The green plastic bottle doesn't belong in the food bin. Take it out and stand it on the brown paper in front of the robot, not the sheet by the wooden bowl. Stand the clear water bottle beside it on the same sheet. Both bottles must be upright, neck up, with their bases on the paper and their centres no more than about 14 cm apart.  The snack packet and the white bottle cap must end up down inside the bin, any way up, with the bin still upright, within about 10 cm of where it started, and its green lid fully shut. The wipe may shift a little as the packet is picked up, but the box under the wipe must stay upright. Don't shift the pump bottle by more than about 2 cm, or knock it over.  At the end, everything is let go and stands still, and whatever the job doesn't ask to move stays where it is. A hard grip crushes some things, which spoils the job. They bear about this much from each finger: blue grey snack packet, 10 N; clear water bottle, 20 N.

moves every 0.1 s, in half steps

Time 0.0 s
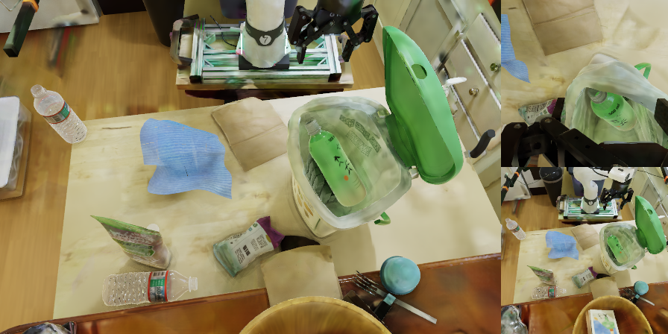C563 R534632371491599486598512516084e512562498

R493502494504496498460
R487504490507490497460
R477508477515482494460
R470510467519474489467
R474512450527466488477
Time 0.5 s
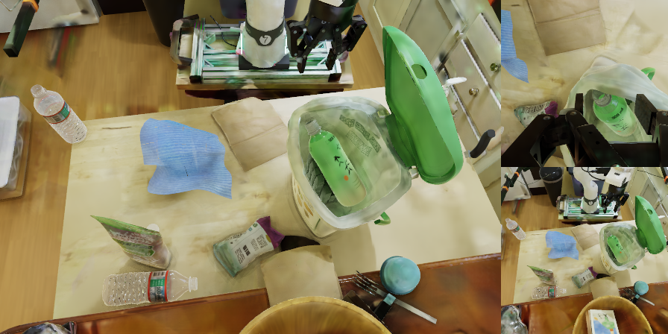C563 R530634369493599489597509524047e511561494

R481514438534462487486
R502516427539460489500
R518518418542458492500
R535520417541460495500
R541520420539464498500
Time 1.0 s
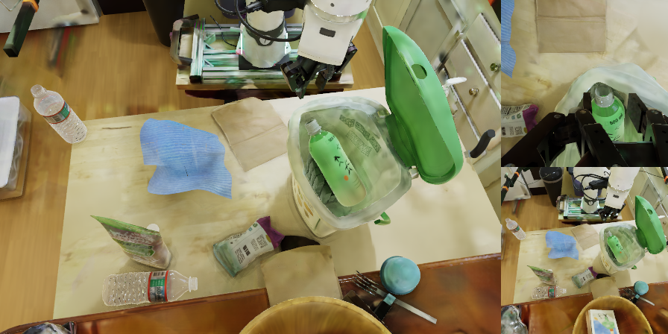C563 R529639359496600509589499547038e512558472

R539514435532472499500
R532514449526478499500
R522510462520482500500
R516508471514486502500
R512504477512488501500
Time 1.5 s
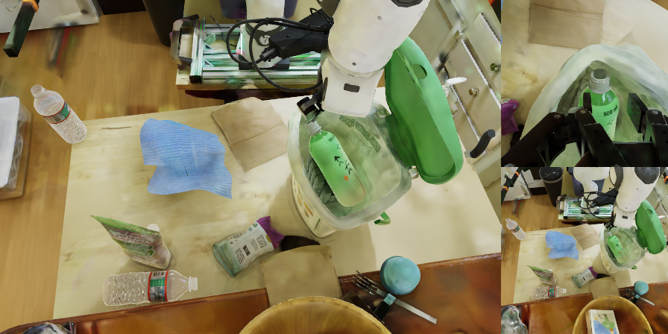C563 R535644352495598521583492555038e514559454

R508500483510490502500
R503500488508492503500
R500502491505492502500
R498504495503494503500
R496504495503494503500
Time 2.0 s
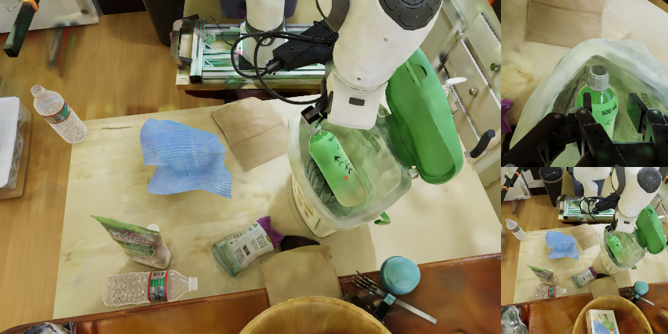C563 R536647351494597524582490557038e515560450

R496500495502494504500
R496498495502494504500
R496494495
R495494493
R495492493
R493492494
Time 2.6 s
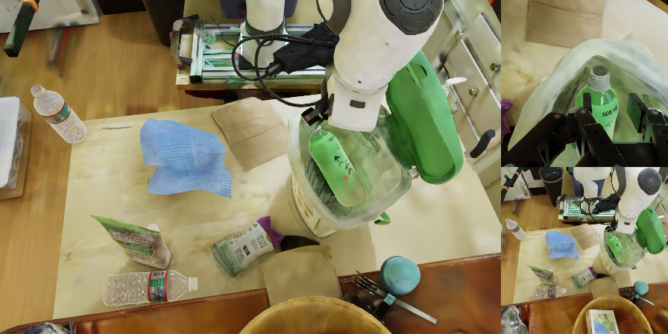C563 R536647351493597525581491558038e515560449

R496492495
R498494496
R499496498
hold
hold
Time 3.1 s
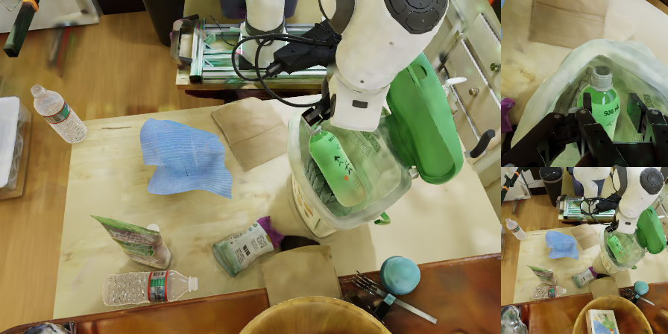C563 R535647351492597525580491559038e515561449

hold
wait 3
R500514504
R497530508
R497548512
R495562518
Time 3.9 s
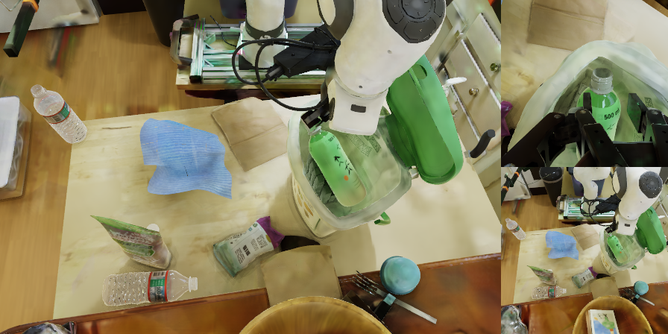C563 R535649351492596527580490559038e515561448

R495556513
R495552513
R496546511495502498500
R497536508493502499500
R497534508493502499500
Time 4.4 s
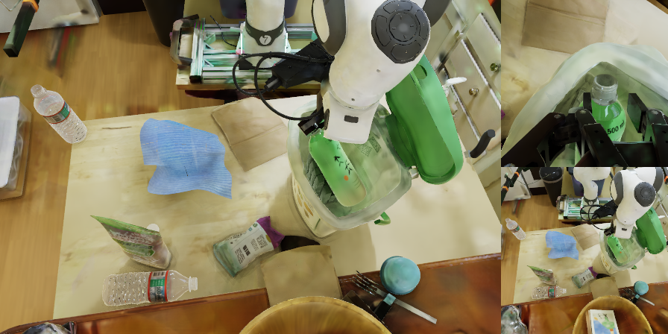C563 R535657353492596528580490559038e515561448

R495532509493502499500
R495530509493502499500
R495528509493502499500
R495526509493502499500
R495526509493502499500
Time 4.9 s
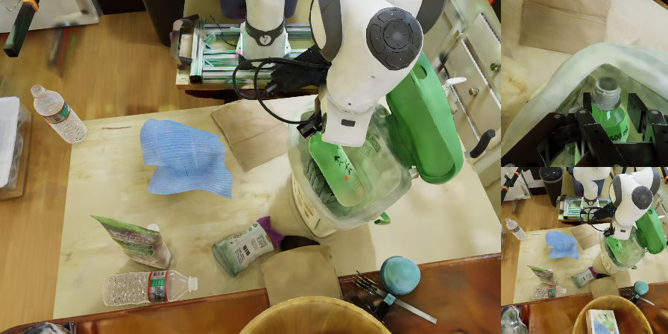C563 R535660354492596527580490559038e515561448

R495526509495502498500
R494520507495502498500
R495516504493502499500
R495512504493502499500
R495510502493502499500
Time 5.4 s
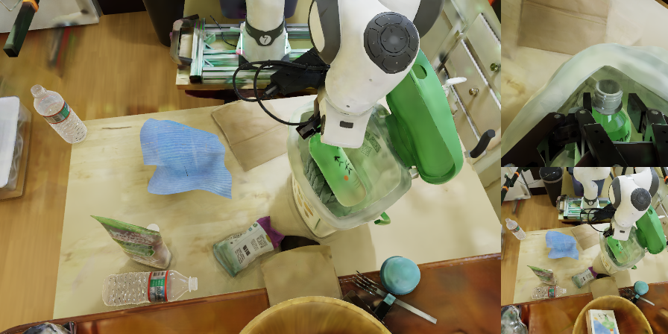C563 R535662355492596528580490559038e515561448

R495510504493502499500
R495510504493502499500
R494508507
R494502507
R496498506
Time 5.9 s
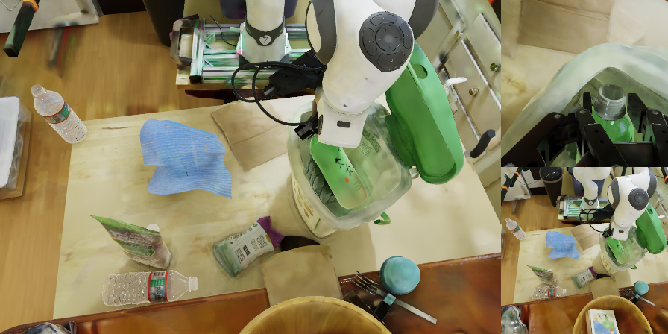C563 R534664355492596525580491559038e515561449

R498496505
R501496502
hold
hold
R501502497
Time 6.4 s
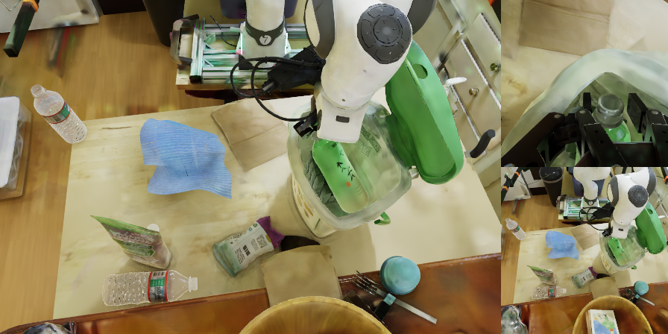C563 R534663355492597524580492559038e514560451

R501502497
R501502497
R501502497
R501502497
R501502497
R503502497
R503502497
R503502497
R503502497
hold
R503498497
R503498497
R503498497
R503498497502500499462
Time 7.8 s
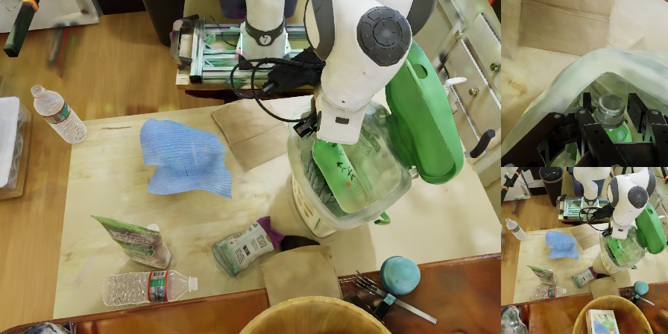C563 R534663355492597525580492559036e515560450

R501498497502500499462
R502498499502500499465
R501498502502500499475
R501500502502500499478
R501500502502500499478
R501500502502500499478
hold
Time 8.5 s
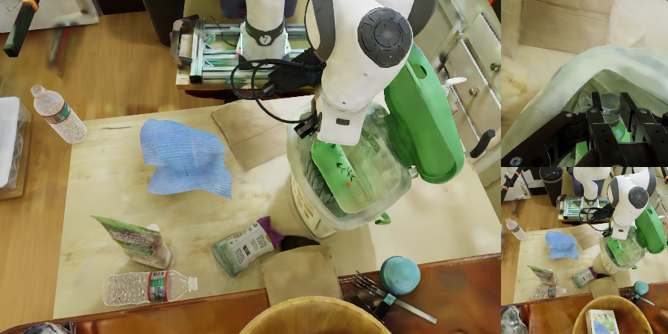C563 R534663355492597525580491559021e515560450

hold
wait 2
R501486502
R501470502
R501446502
R501424502
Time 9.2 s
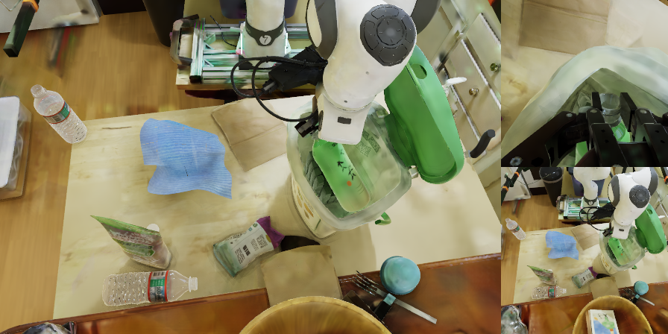C563 R534660354492596526581491558021e515560450

R499414503
R498412505
R497426508
R498442510
R498462510
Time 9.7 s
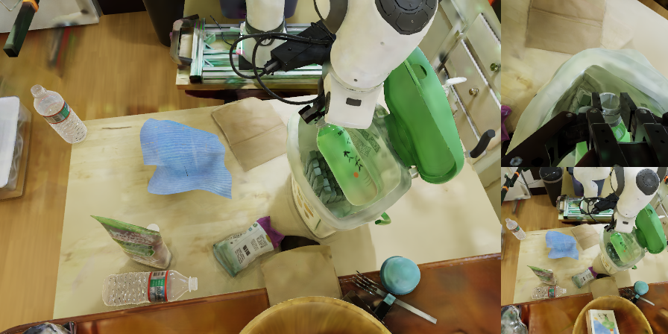C563 R535648354492596526581491558021e514560451

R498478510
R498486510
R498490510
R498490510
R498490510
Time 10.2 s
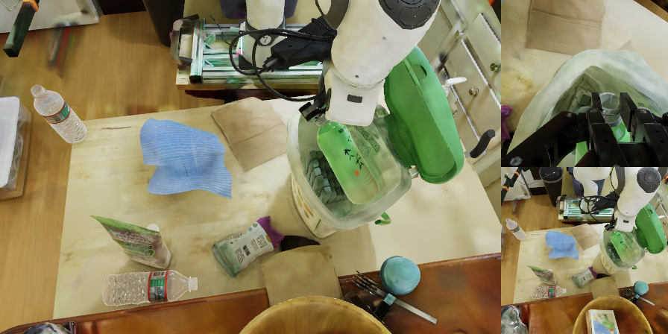C563 R535647354492596526581491558020e514560452

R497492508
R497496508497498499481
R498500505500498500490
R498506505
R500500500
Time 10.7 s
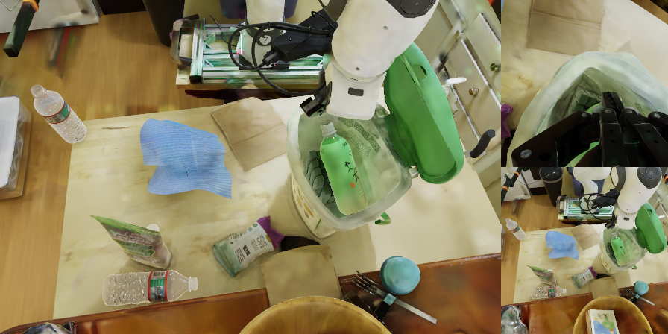C563 R534645355493597525580491559000e514559453

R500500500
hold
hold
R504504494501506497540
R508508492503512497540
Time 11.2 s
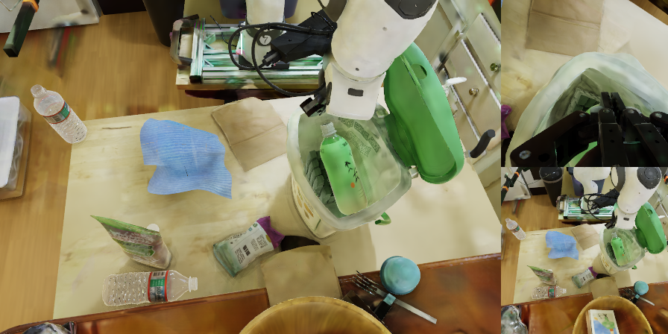C563 R535645355493596526581490558007e514560453

R513516485506522493537
R518526481508532492528
R520532476510536493518
R519534470510536493509
R519528468509530496500
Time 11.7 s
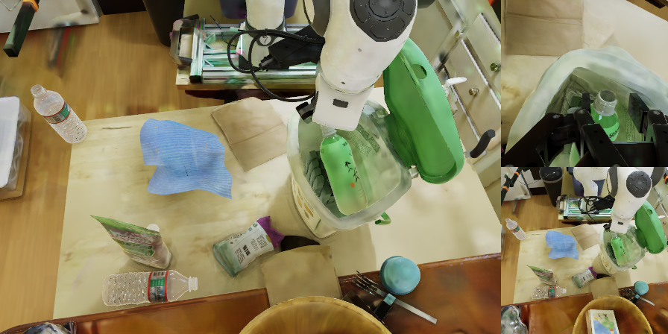C563 R537649355503595530588483545040e514560450

R518522466507528497500
R517518464505526498500
R518518466505524498500
R514516468505522498500
R514516468504520498500
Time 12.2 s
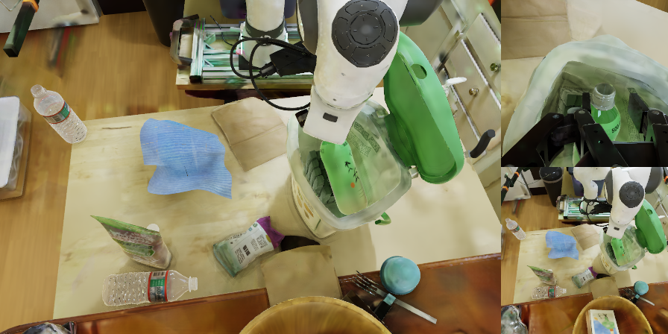C563 R539651353510594533591478534039e514561446

R512516468504520498500
R510512469503516501500
R507510471501512502500
R505506472501510502500
R506506473501508502500
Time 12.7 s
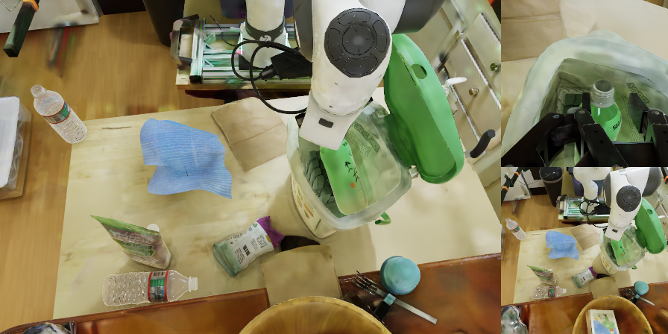C563 R540652353513593534593477529039e514562444

R504506474501508502500
R505506476501508502500
R504506479501506502500
R502506486
R502502490
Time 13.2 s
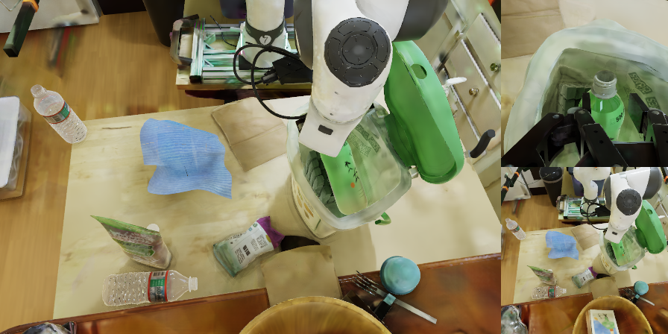C563 R541653350513593534594477526039e514563442

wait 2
R500496504
R501498506
R499498507
R499498507
R499498507
R499498507
R499498507
R499498507
R499498507
R498498505
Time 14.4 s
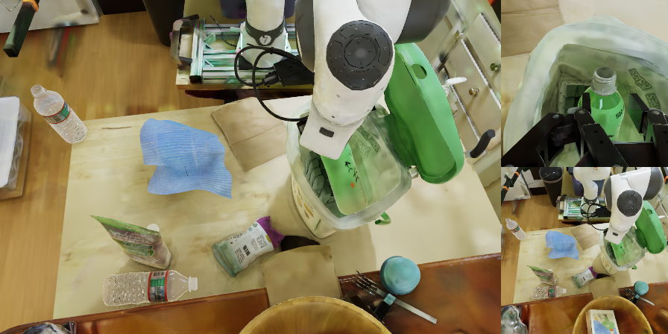C563 R541653349513593534594477526039e514563441

R498500505
R498500505
R497502503
R499502503
hold
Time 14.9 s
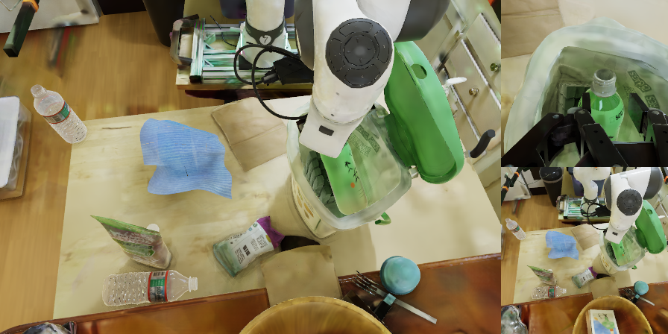C563 R541653349513593534594477526039e514563442

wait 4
R502514505
R503528512
R505538515
R506542513
R505534507
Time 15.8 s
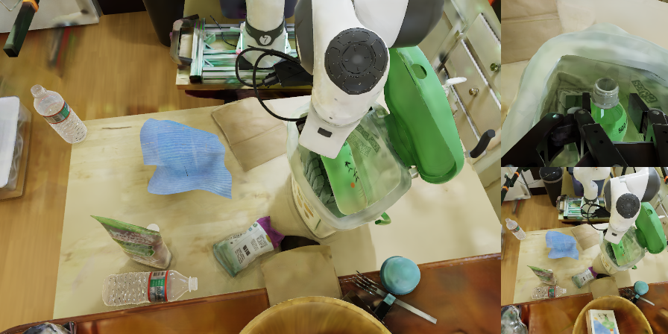C563 R541657352513592536594477526039e514563442

R506530504
R505524502
R507522501
R506518499
R506518499
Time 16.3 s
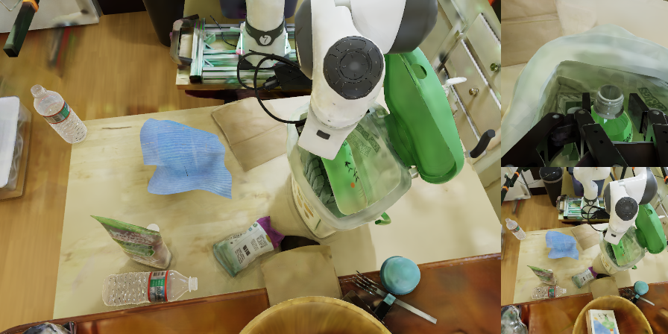C563 R541662354512593536594478526039e514562443

R506518499
R508518499
R507514497
R507508495
R506504493
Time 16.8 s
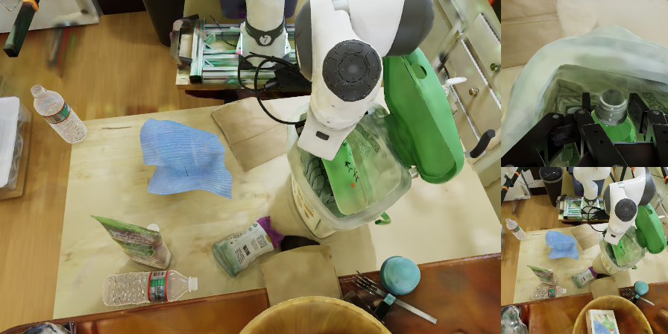C563 R542664355512593536594478526039e514562443

R508502492
R507502490
R507504490
R506504493
R505502498
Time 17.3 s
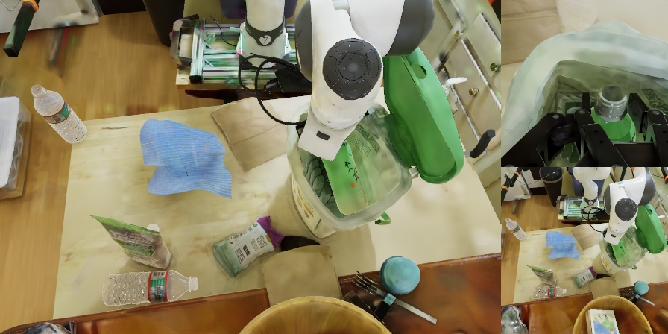C563 R542664354513593534594478526039e514562443

hold
hold
hold
hold
hold
hold
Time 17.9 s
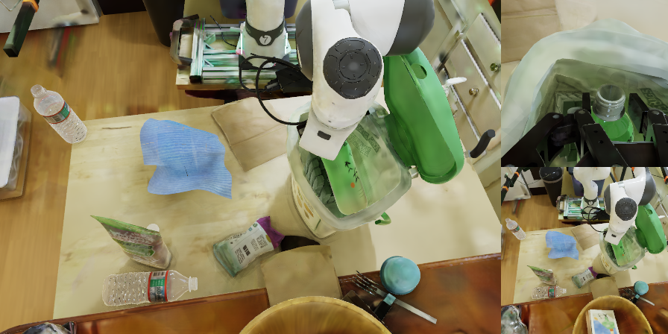C563 R542664354513593534594477526039e514562443

hold
hold
hold
hold
R500500500500500500460
R500500500500500500460
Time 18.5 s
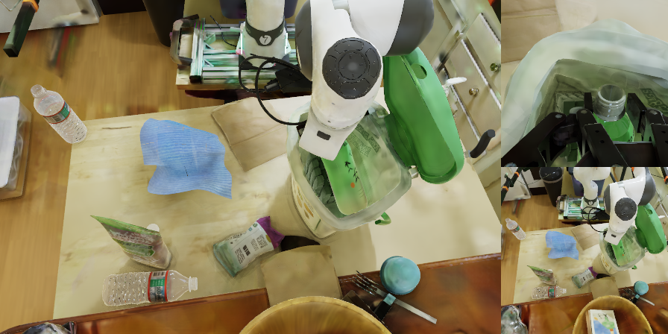C563 R542664354513593534594477526031e514562443

R500500500500500500464
R500500500500500500473
R500500500500500500475
R500500500500500500476
R500500500500500500476
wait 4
R500486500
R500472500
R500446500
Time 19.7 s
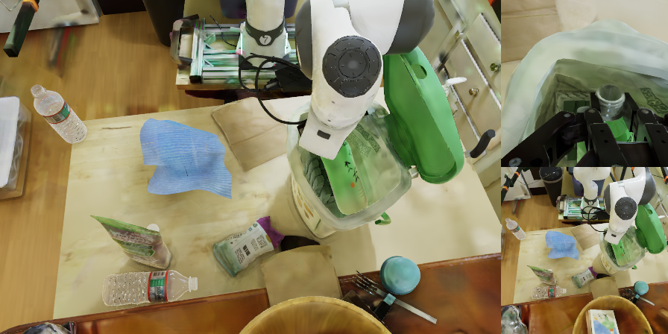C563 R542663354513593533594477526024e514562444

R500422500
R500410500
R500408500
R499424498
R499442498
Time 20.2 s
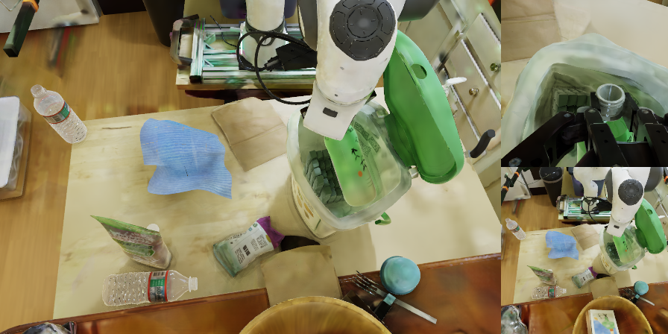C563 R542650354513594532593477528024e514561448

R499464498505502502490
R499480498505502502490
R499488498506502504490
R499490498506502504490
R499490498506502504490
R499490498506504504490
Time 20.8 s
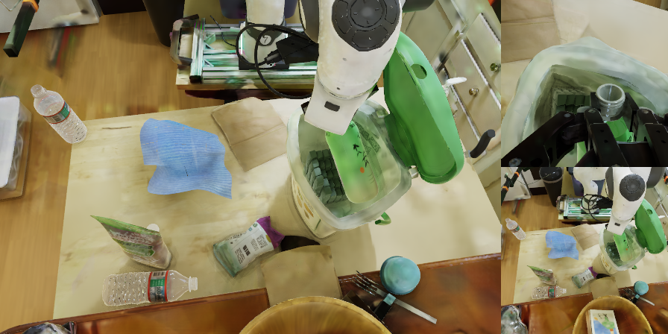C563 R542647355513594532593477528024e514560449

R500492496505504502490
R499496492
R500502491
R499504492
R498504496
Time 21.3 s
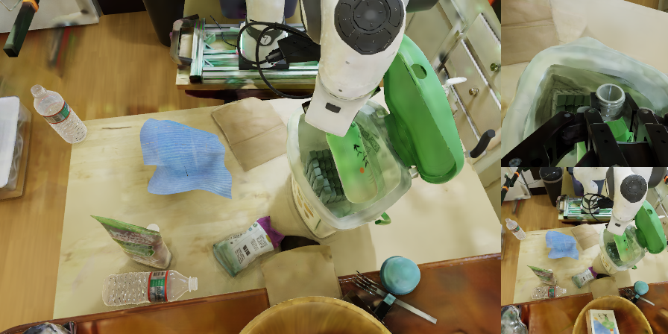C563 R543646354513593534594477526024e514561447

hold
hold
hold
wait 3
R495480504
R493462505499502503490
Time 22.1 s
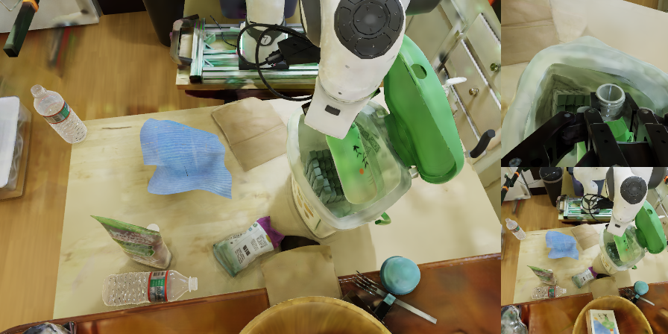C563 R542646354513593534594477526024e514561447

R482430513502508504490
R470404520502516505490
R448382532506526508490
R433370541509534509490
R424376547514540511490
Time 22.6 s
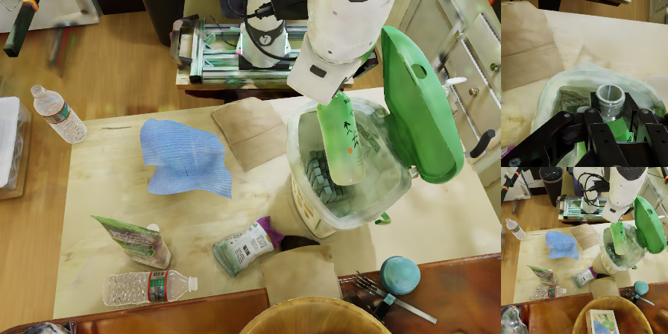C563 R535628359514592537597480512024e512560450

R424386551516544512490
R428414549520546511490
R435436546525546511490
R443464545529544507490
R451482542532544503490
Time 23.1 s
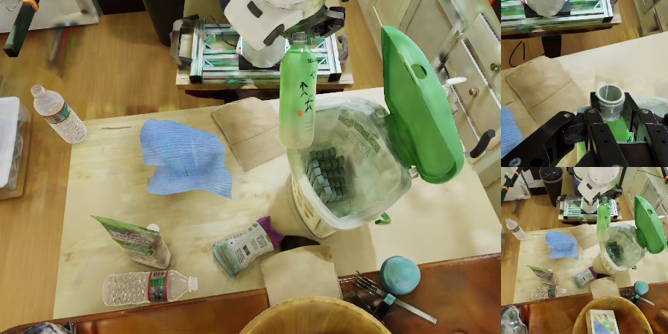C563 R521612370518587546598489482024e510559453

R460502538534544498490
R467516534537542495490
R476534530538542492490
R483550530539540489490
R490566531540540487490
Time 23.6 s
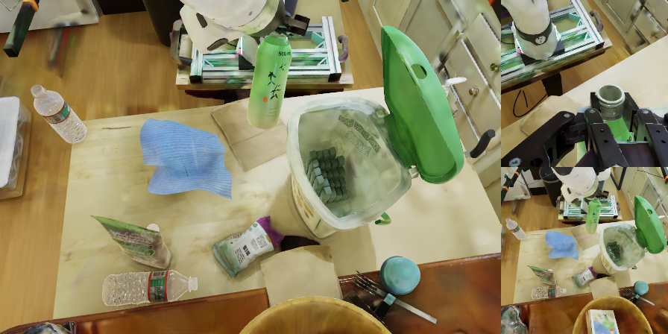C563 R513615377533575557590495456024e507560450

R496574535540538482490
R501582537540538478490
R505588537540538476490
R509594535537538475490
R513596534536536473490
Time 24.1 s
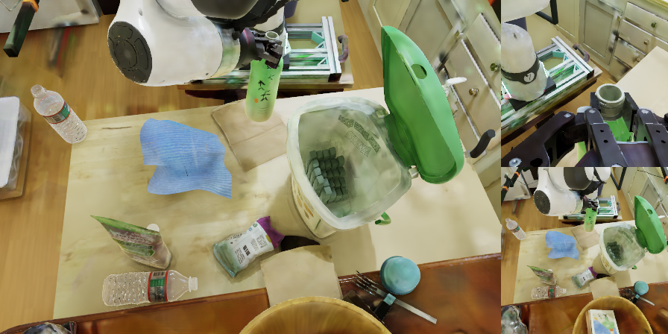C563 R511629383553554565578499437024e503562445

R515578524526530480490
R517582519520526480490
R519586513516526482490
R518584512514524483490
R515584509510520487490
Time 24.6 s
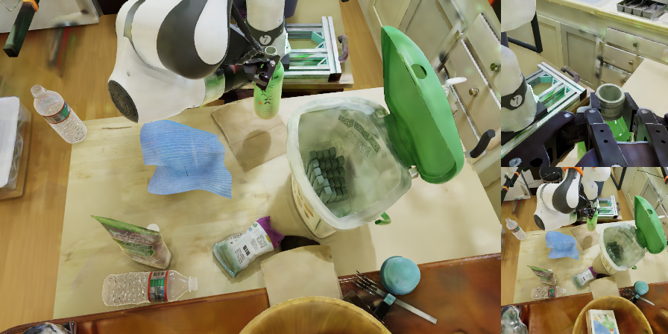C563 R512643387567538564569501427024e500564440

R512580503507516490490
R511572500501512493490
R513552499498508495490
R510546498496506495490
R509540496494506496490
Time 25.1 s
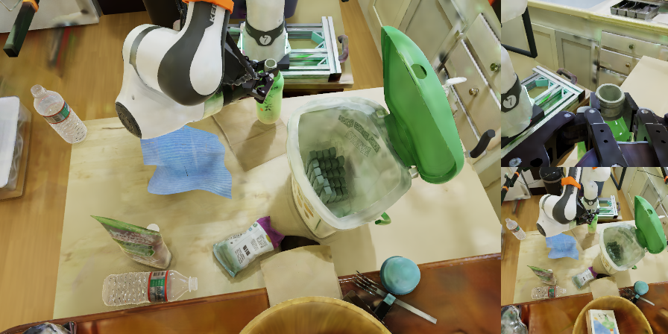C563 R512652388570533563566503425024e499566435

R509538496494506496490
R510538498494506496490
R508534499494506496490
R508534499494506496490
R508536499494504496490
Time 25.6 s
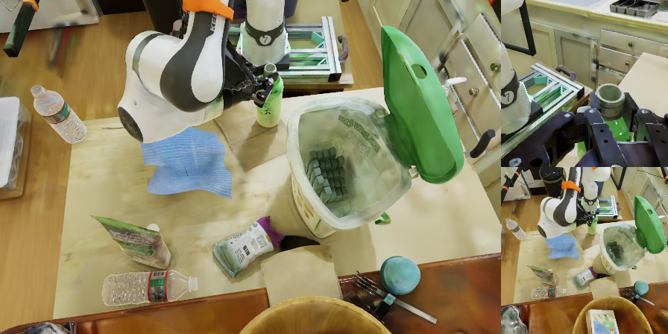C563 R512655388570533563566503425024e498567434

R508536499494504496490
R508532499494504496490
R508526499494504496490
R508522499495504498490
R508520499495506498490
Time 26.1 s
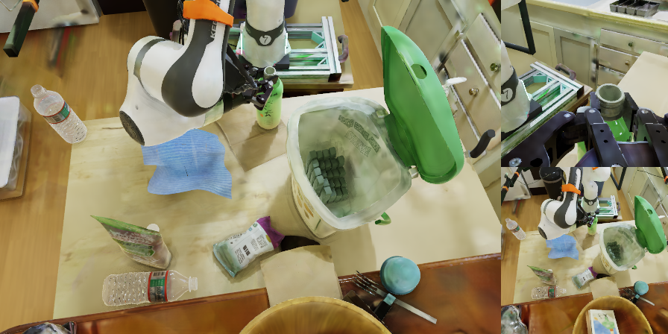C563 R512657388570533563566502425024e498568433

R508518499493506499490
R508518499493506499490
R509514500495504498490
R505508502
R505506502
